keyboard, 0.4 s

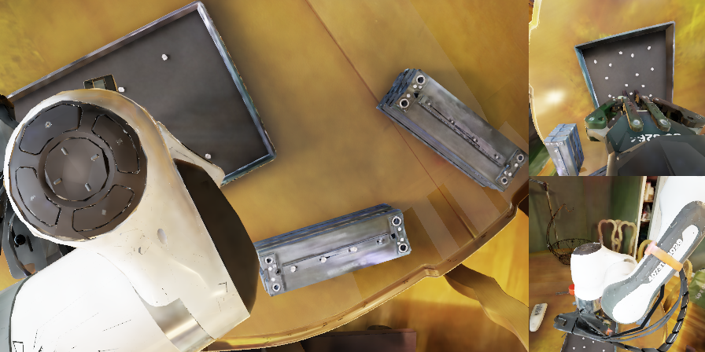R -53 646 -25, -2 100 0, -26 -1 97, 22. Camera 681, 15 98 -9, 99 -15 0

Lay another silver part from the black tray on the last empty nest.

> x1
